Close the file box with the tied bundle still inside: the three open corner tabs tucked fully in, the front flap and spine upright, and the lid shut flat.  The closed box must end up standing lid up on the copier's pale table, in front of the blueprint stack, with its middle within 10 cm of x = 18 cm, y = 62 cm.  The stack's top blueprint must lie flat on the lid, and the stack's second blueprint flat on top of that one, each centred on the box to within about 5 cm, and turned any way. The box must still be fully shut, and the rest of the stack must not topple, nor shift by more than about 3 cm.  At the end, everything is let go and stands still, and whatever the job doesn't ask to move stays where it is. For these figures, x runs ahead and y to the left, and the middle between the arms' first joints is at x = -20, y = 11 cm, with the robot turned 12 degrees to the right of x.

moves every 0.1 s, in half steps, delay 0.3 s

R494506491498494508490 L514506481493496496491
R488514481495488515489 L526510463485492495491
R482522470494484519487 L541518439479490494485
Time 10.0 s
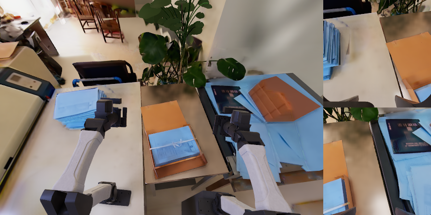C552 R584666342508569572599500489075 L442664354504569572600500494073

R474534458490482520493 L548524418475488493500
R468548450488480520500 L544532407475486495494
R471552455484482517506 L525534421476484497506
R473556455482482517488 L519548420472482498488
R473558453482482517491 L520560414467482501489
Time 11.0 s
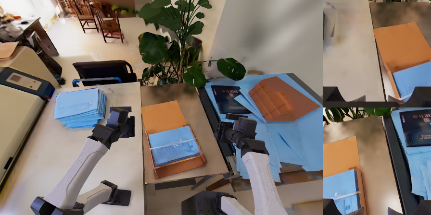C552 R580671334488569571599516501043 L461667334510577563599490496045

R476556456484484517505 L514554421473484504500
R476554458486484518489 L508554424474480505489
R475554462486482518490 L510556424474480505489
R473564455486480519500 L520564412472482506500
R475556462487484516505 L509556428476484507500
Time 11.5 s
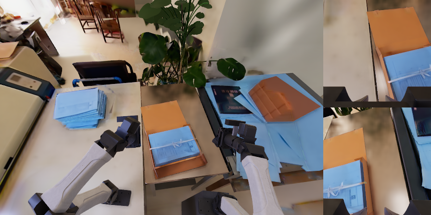C552 R577677330478570568597525506027 L469671324510582556599486503025

R478554467488484518488 L506558434476482507489
R478552471490482518491 L506562434476480507490
R480562469490482520500 L514572423474482509500
R481556474490484516500 L507562436478484510500
R482558480490484516492 L501568445480482510492
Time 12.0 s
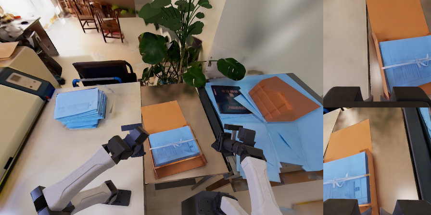C552 R575683325467571563594533512008 L477677312511587548598483508010

R483556484492484517494 L500574453479482512493
R485558485490484516500 L500582453479484512500
R487556483490486516506 L504574460481486510506
R487548485493488515505 L507562469486488507506
R489542485493490513500 L506554479489490504500
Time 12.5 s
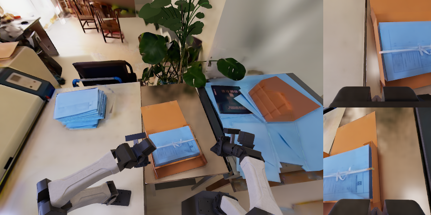C552 R573691322457569558590541517001 L481686301510591540598484514000

R489540485494492511500 L503550484491492504500
R488538487494492509500 L499550487491494506500
R491536486494494509500 L497548485491496506500
R491536486492494507500 L497546485491496506500
R491536486492496507500 L495546483491498506500
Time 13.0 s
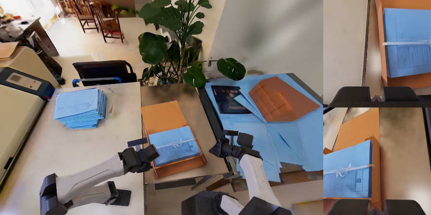C552 R572694322452568556587545520001 L483692299508592537597484519001

R491538484492496509500 L495546483491498506500
R491534484492496509500 L495542485490498508500
R491532484490496508500 L493536484490498508500
R491528484492496507500 L493530486492498509500
R491526484492496507500 L491528486492498509500
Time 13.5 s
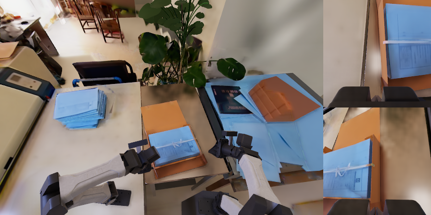C552 R572696322451567556587545521001 L484695298509593537597483519001

R491526484492496507500 L489530485492498509500
R491526484492496507500 L488530487492498509500
R493522486493498505500 L488526487492500509500
R494514491495498503500 L494514491495500505500
R496504497 L499504496
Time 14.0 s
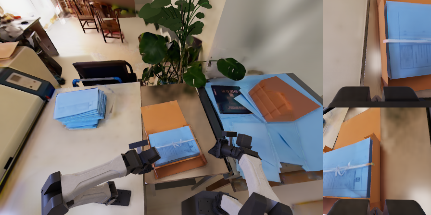C552 R572698322450567554586547522001 L484697298507593535597485520001

hold
hold
hold
hold
R509522508 L505524505
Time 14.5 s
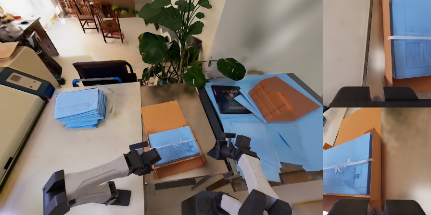C552 R571700320448567553585548522001 L483699296505594533597487521001

R517544516 L512546509
R516550512 L515552507
R511542504 L519540506
R499518496507498497500 L532514503504500493500
R494504489507500497500 L542502496504500491500
R484498480505500497500 L550496496504500493500
R476490477507500497500 L559492500506498493500
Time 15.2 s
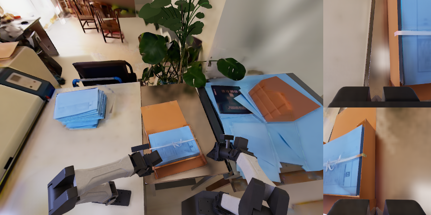C552 R572708320447568550584550520001 L484707296502595531597491521001

R469486481507500497500 L561486511506496493500
R464488486 L563480519508496489500
R460492494 L559478529508496489500
R462494498500508498500 L557480532508496491500
R465496509499510496500 L553482542508498493500
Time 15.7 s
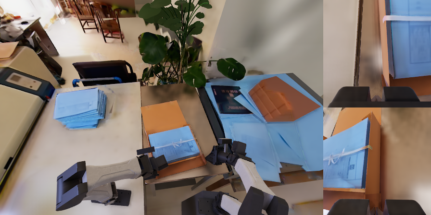C552 R567708315446567551584549524001 L491709293502595530598492520001

R469494520499512496500 L549482549508498493500
R475494542501512496500 L539482559508498491500
R480494555501514496500 L528482571508500493500
R492496547501514496500 L519482557508502493500
R502490539503514495500 L518482539507506495500
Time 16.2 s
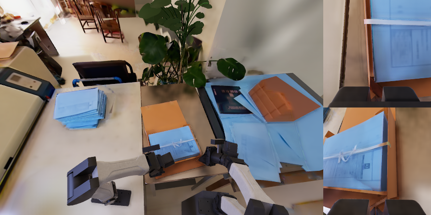C552 R558708315444567549583550526001 L497709297502595530597491522001

R513478525496522491500 L515460528509506496496
R514476509484530487500 L512438529509504496500
R513476499479534485500 L498424551509502496500
R513476488477534485500 L472424564508500500500
R514480481474536486500 L452428574506500501500
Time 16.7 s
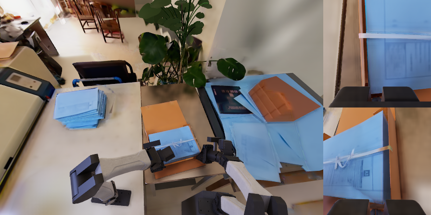C552 R556710318448570549585549519001 L499707302504595531597489522000

R513484484478530487500 L459440551504504503500
R512484482478528487500 L463444551504508501500
R510484482478528487500 L462450555504510501500
R508480481478530487500 L455452570504510501500
R509480486484528488500 L461456559504508499500
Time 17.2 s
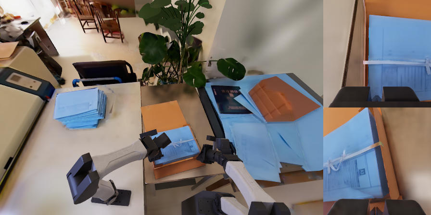C552 R556709315459579545589545502001 L494699314503594533596488526000

R509478486482528488500 L465464560504510501500
R510480484480530488500 L463472562502512500500
R506478483478530487500 L458474575502510500500
R507482487484526488500 L465482562502508502500
R508484483482528488500 L468488563504510503500
